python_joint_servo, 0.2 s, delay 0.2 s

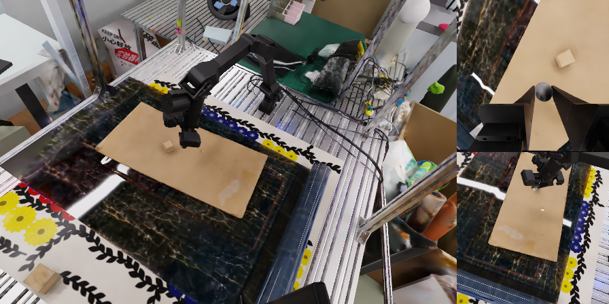R joints -19 119 99 -53 -4 33, 444 -138 97, 29 -2 -96, -75 -62 -21, 24. Camera 891 190 797, -57 -21 -79, -50 86 13
arm.servo_j([-0.330, 2.075, 1.720, -0.930, -0.075, 0.582])
arm.gripper.move(0.024)

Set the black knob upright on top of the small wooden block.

arm.servo_j([-0.433, 2.106, 1.724, -0.919, -0.081, 0.589])
arm.gripper.move(0.018)
